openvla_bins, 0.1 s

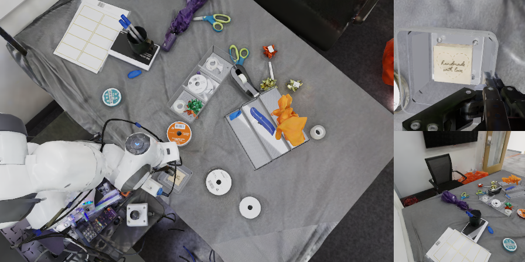R -121 141 1254, 13 31 94, -82 -49 28, 3. Camera 1351, 0 -23 -97

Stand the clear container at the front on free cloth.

127 127 121 128 128 128 1
